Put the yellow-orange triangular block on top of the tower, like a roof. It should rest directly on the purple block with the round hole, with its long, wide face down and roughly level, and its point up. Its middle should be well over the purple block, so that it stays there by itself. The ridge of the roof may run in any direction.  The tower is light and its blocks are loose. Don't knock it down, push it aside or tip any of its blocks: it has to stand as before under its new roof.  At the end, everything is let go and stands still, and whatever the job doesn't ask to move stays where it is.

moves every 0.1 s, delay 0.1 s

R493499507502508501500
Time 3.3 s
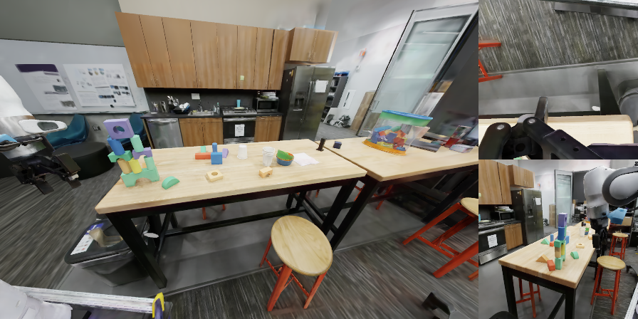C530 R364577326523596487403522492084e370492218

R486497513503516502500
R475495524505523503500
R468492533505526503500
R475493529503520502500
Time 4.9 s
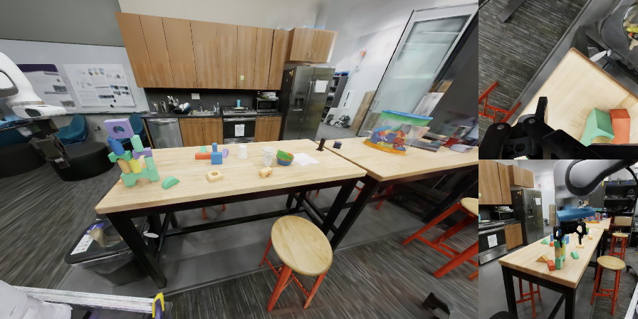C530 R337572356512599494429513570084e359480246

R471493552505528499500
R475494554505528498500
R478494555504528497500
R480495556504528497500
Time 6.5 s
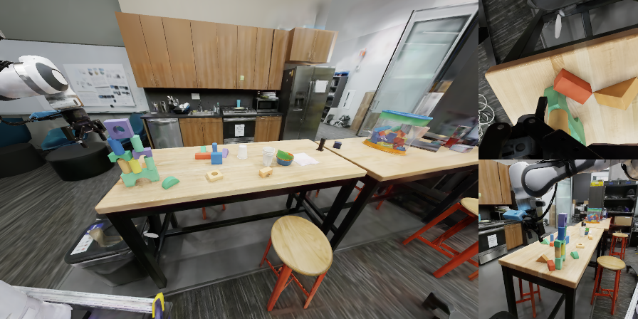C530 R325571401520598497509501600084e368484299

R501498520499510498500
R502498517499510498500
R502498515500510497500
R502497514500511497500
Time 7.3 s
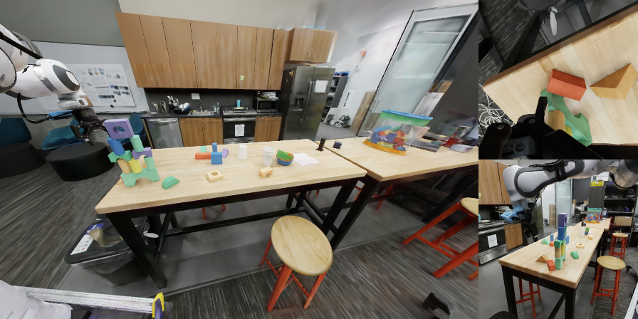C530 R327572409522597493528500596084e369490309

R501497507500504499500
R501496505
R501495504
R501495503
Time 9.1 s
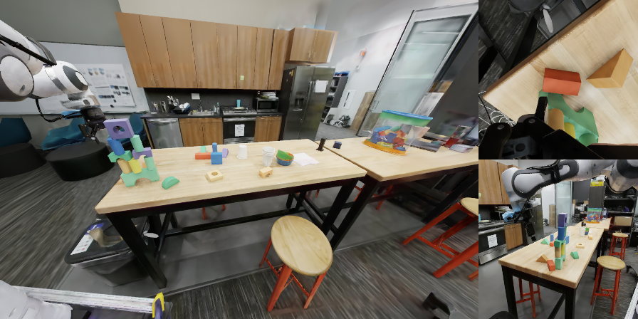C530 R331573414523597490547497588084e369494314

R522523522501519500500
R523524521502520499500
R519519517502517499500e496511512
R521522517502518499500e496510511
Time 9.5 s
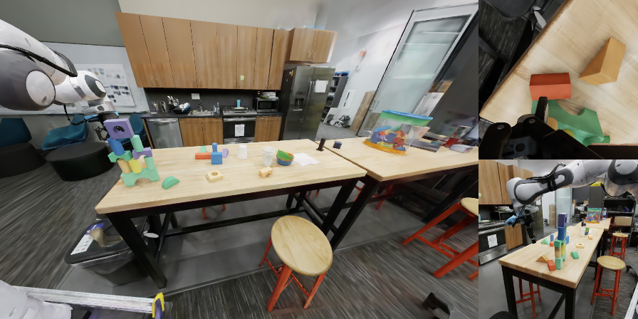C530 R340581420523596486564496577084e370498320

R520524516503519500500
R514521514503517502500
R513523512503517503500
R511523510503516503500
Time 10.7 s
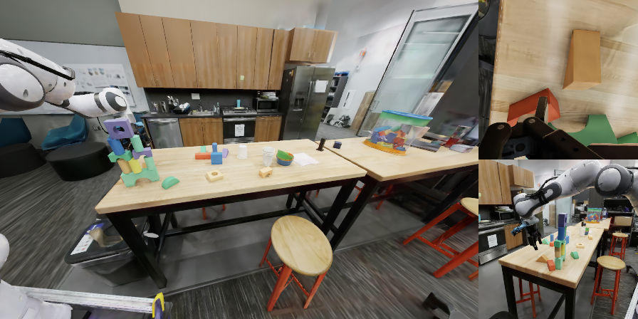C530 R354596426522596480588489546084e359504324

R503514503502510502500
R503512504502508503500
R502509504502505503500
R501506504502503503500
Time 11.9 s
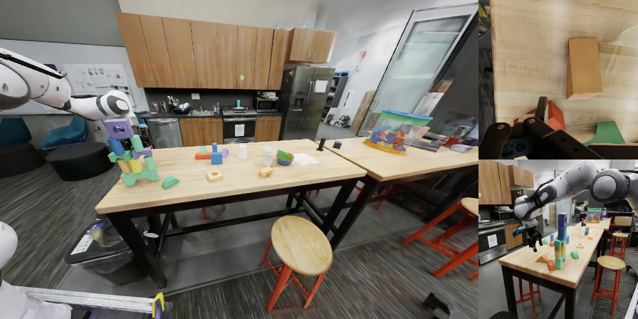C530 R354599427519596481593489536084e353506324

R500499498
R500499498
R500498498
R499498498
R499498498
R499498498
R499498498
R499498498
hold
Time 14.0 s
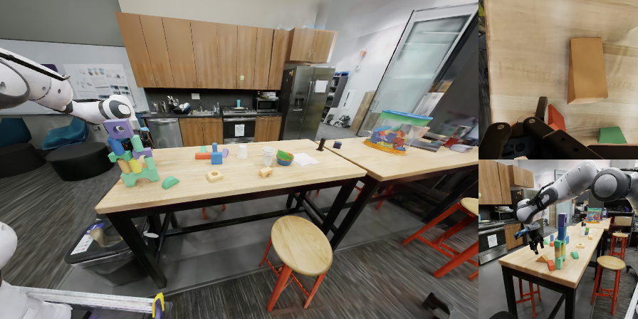C530 R356605425518597481593490536084e353505323

R506523496
R504522498
R503516501
R503514502e480511501
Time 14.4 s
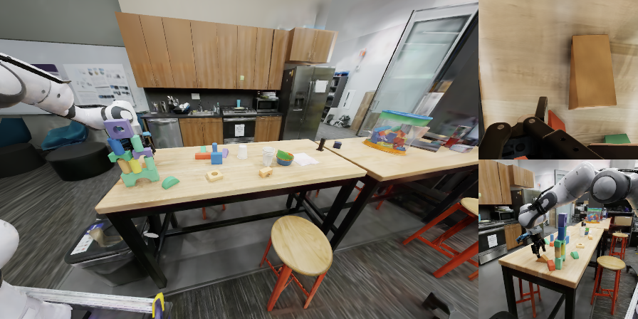C530 R357611423517596480593491536084e351506323

R503511502e477511500
R502511503
R501512503
R501512503
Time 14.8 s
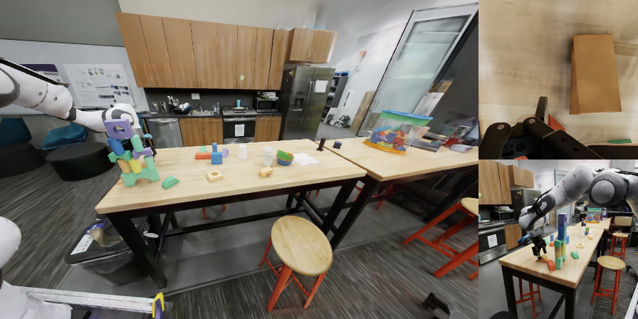C530 R358614422516596479593492535084e348507323

R503511503e480512501
R503508504e478513500
R503505505
R501503506501499498460
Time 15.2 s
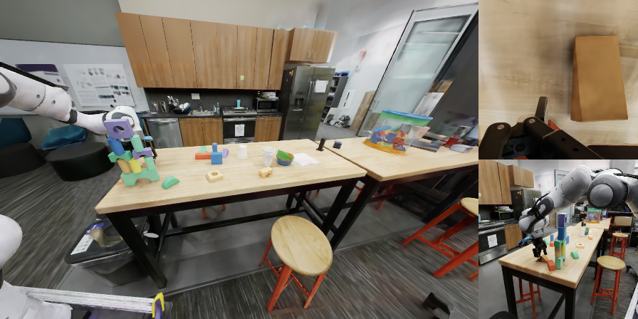C530 R358617421516596479593492535084e345508323

R500502506501499498460
R500501506501499498460
R500500506501500498460
R499500505501500498460
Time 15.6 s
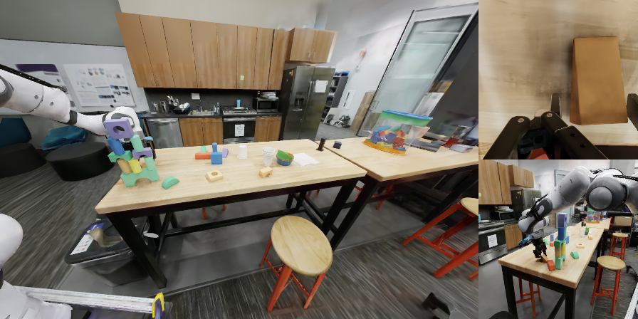C530 R359617421517596479593492535057e343509323

R499500505501500498460
R499500504501499499460
R500500504500500500463
R500501503500500500463
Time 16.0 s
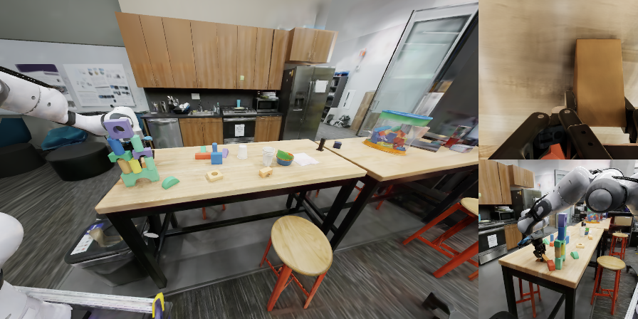C530 R358617422518596480593490536037e341510323

R501501502500500500463
hold
hold
hold
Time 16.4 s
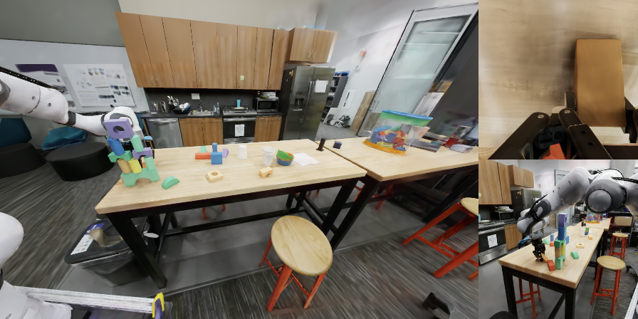C530 R358617423518596481593489536037e341510323

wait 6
R499501499
R499501499
R499500498
R499500498
hold
R499500498
R499500498
hold
R499488498
R499476498
R499459498499498500490
R500441499500495500490e501482484
R502428499500488501490e503476479
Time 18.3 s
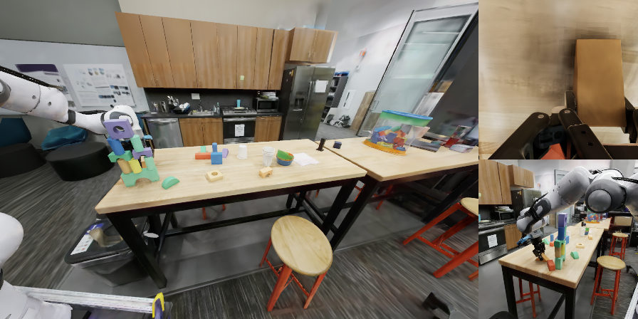C530 R358614423518596480592490537037e342510323

R503423498500481501490
R502423496500477501490
R503425494500475500490
R504427493500474500490
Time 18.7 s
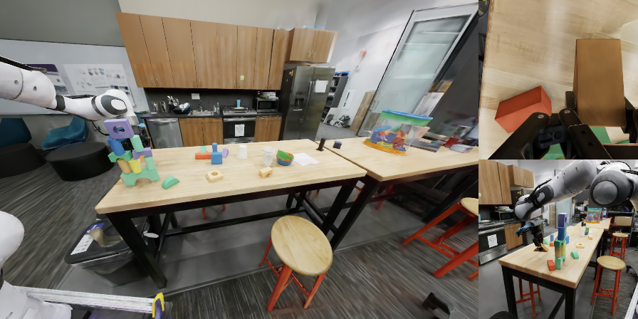C530 R358595424520597483585492553037e343504318

R504428492499473501490
R505429492499473501490
R505429492499473501490
R506430491499474500490
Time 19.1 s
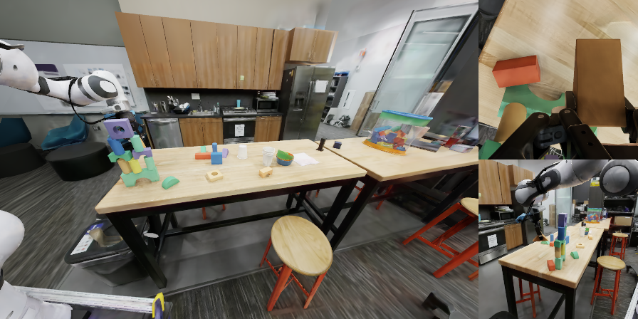C530 R358576424522597488567494574037e347498313

R506431490499474500490
R506431489499473500490
R506432488498473500490
R508432486498473500490
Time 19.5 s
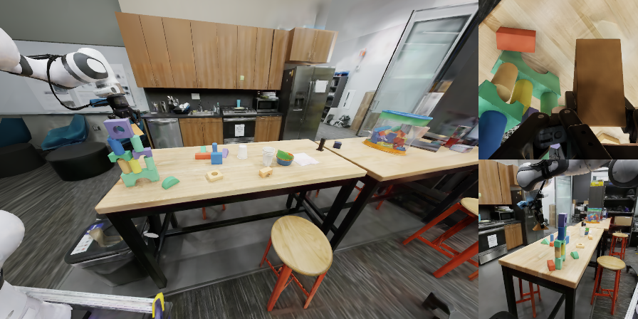C530 R359558423524597494545495589037e351492308

R509433485498473499490
R511435482499473499490
R512437479499473499490
R517442472498473500490
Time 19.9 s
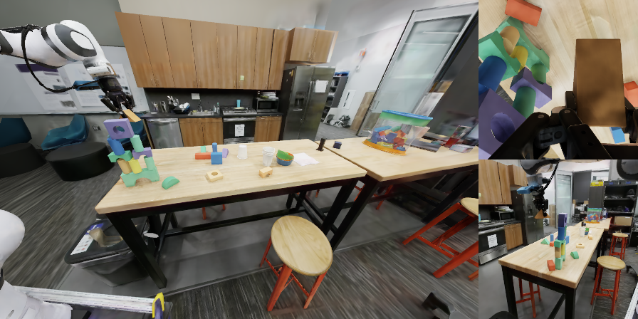C530 R361539421525597499519496598037e355488303

R521446465498473500490
R526459459498475500490
R527472454498476500490
R522487458498480501490
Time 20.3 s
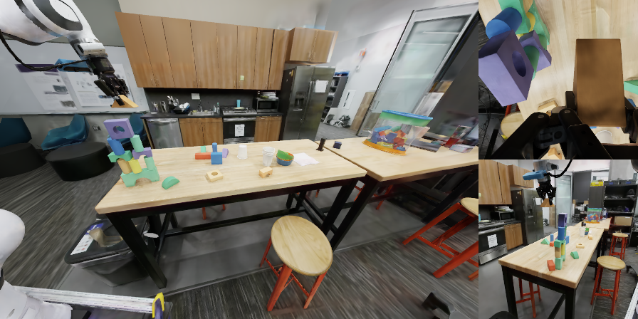C530 R367523414526596504493497600037e363483295

R520500458498481502490
R518507462498483502490
R516511467499484502490
R513512473500486502490
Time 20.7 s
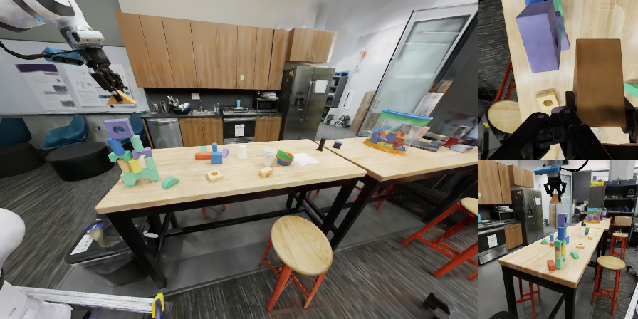C530 R374519404525597506477500597037e373479284

R510511479501488502490e530497470
R508511483501490501490e525498474
R508511487501493500490
R509511489501494500490
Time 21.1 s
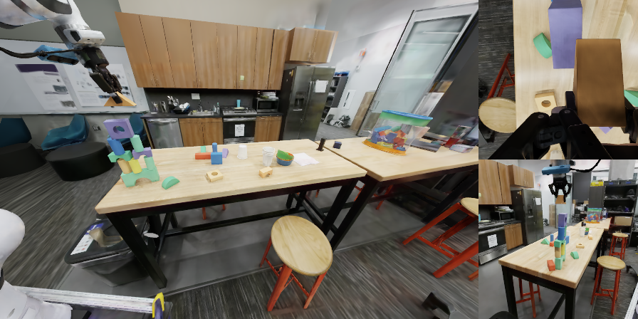C530 R377520398523597507467501595037e380478277

R509510491501495500490
R509510491501496500490
R510509491501496500490
R509508492502496500490
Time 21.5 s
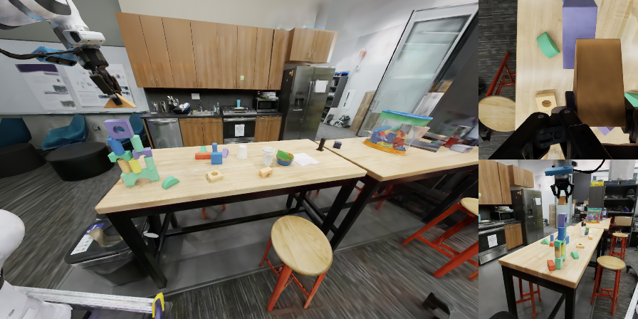C530 R378521395523597507465501593037e383478274

R507508495502497500490
R505507497502497500490
R504507498
R504507499
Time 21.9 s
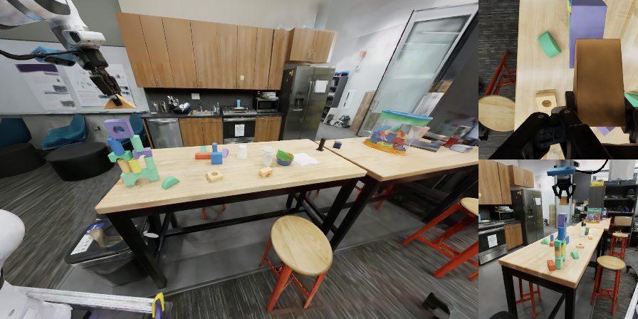C530 R379522393523597508463501593037e385478272

R505507500
R504506499
R503503499
hold
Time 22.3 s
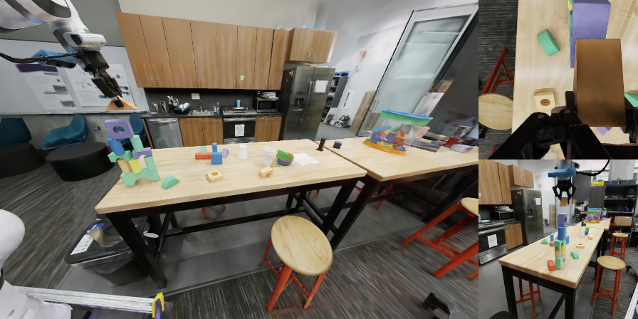C530 R380523393523597509462500592037e386478271

hold
hold
hold
R499500502
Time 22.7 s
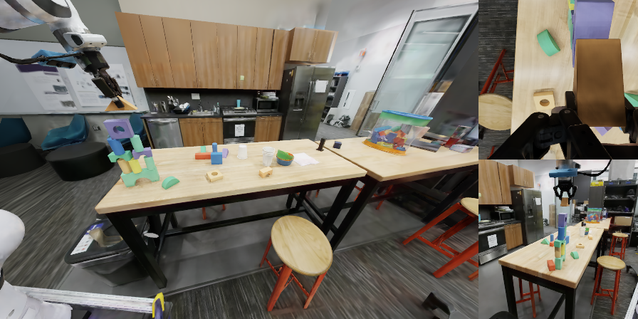C530 R380523393523597510461500592037e387478270

R499500502
hold
hold
hold
hold
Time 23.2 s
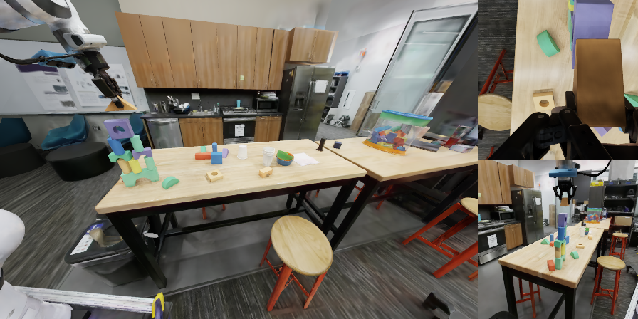C530 R380523393522597510461500592037e387478270

hold
R491500498
R481501494
R482501494
R482507492
R484512490
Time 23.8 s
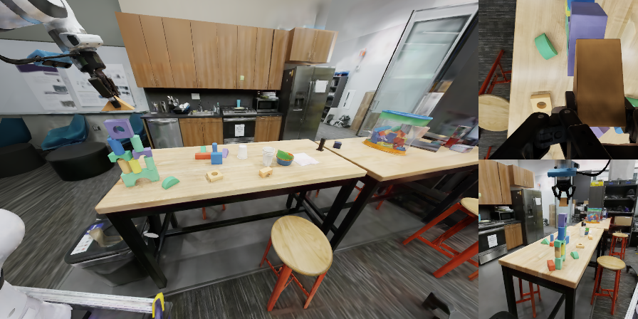C530 R376523393522597510460499591037e387478271

R486515489499503500490
R489516491
R493515493
R495513494
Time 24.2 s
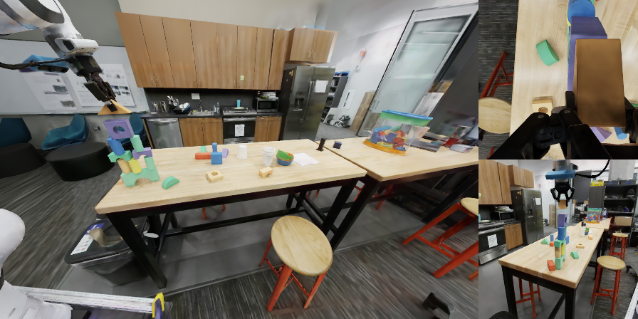C530 R373527392523597509460501592037e387478271

R497511494
R498510494
R498510494
R499509494
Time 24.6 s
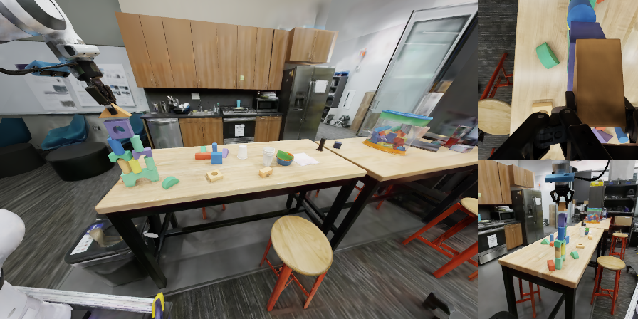C530 R372530392523597508460501592037e387478271

R499508494
R500506494
R500504494
R500502494
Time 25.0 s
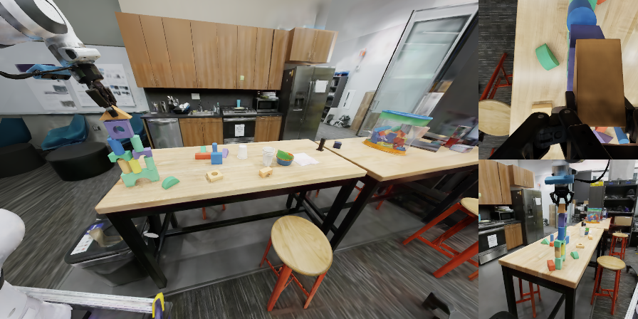C530 R372532392523597508460501592037e387478270

R501501494
R501501494
R500501495
R500501496
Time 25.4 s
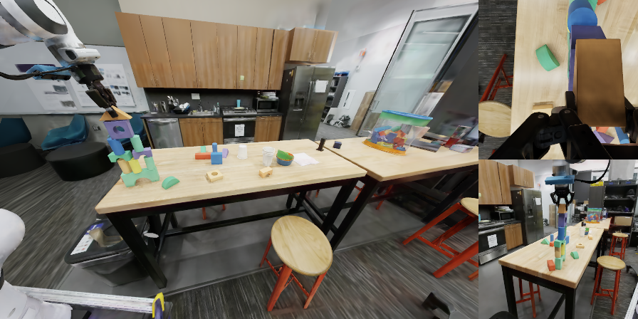C530 R372532391523597509461501592037e388478270

R499500497
hold
hold
hold
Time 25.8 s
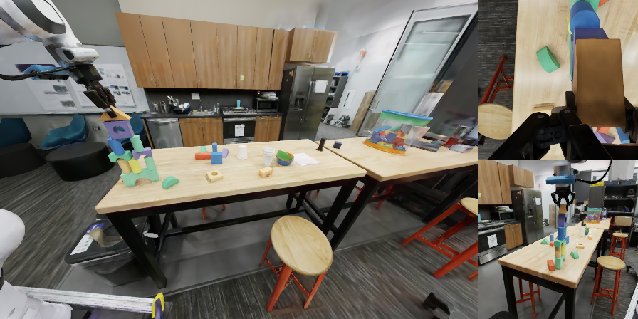C530 R372532390522597509462500592037e389479268

hold
hold
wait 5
R501500502500500500540
R501500502500500500540
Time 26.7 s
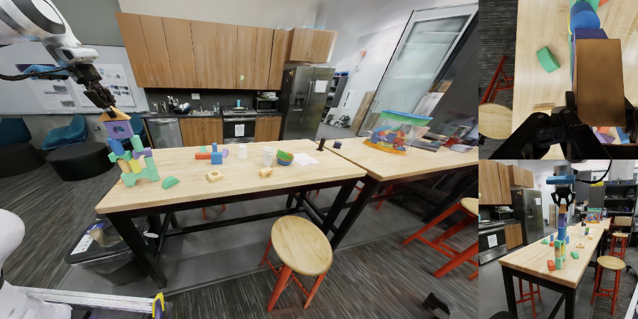C530 R372532390522597509462500592037e389479268

R501500501500500500540
R500500501500500500539
R500500501500500500530
R500500501500500500521
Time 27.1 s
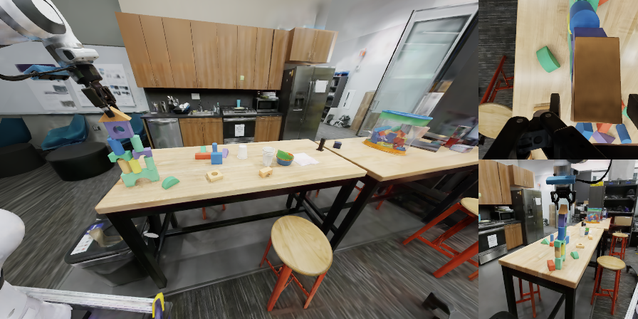C530 R372532390522597509462500593068e389479268

R500500501500500500511
hold
hold
hold
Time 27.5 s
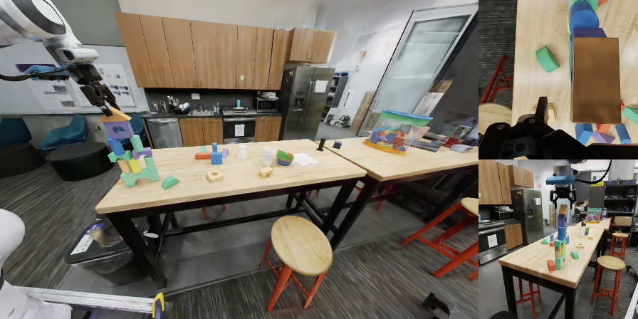C530 R372533390522597509462500593084e389478268

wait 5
R496482498
R492466497
R486451493
R480444489
R481459490
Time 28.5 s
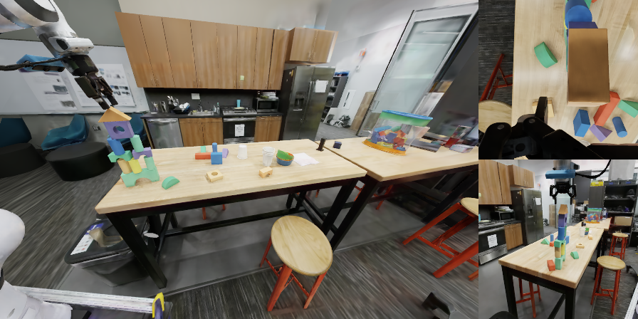C530 R371524390523597511463498593084e388478269

R485476492497499500500
R491492495496499500500
R494499495496499500500
R494500495496499501500
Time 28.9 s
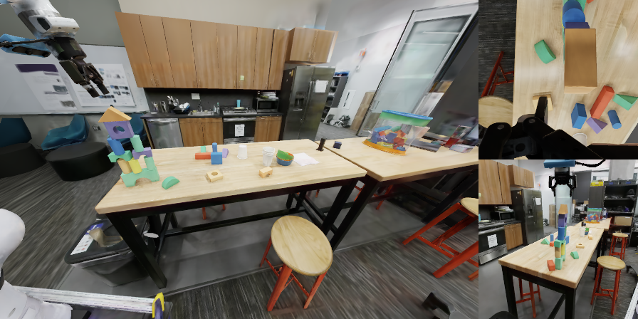C530 R368516390524596512463497593084e386478270

R495499494496499501500
R496498495497499502500
R498498497
R499499498
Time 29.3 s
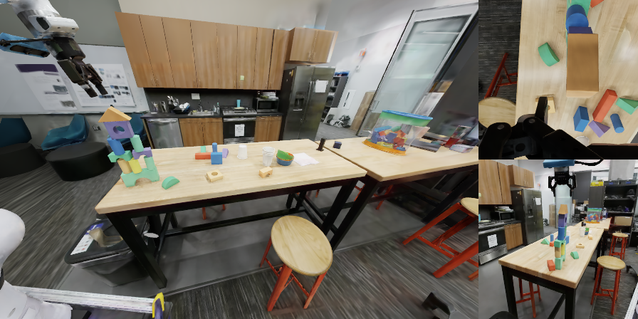C530 R367516388523597510462500593084e385478271

hold
hold
hold
hold
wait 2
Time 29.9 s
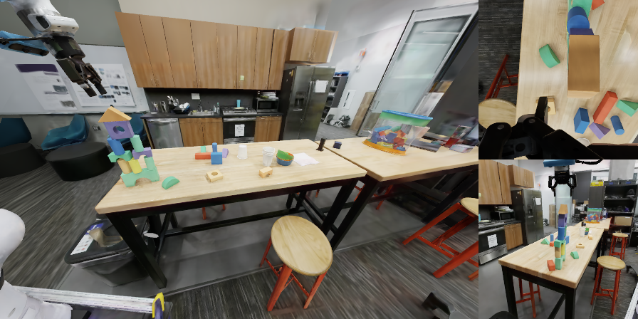C530 R367516388522597509462500592084e385478271

hold
hold
hold
hold
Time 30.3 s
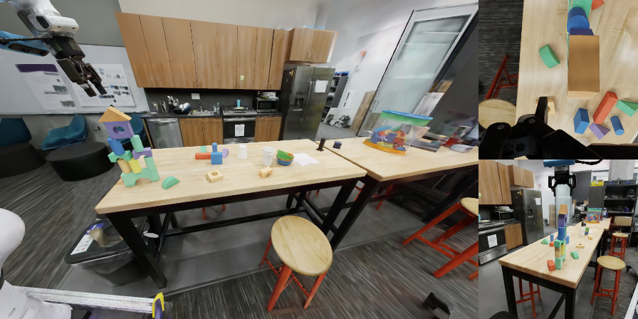C530 R367516388522597509462500592084e385478271

hold
hold
hold
hold
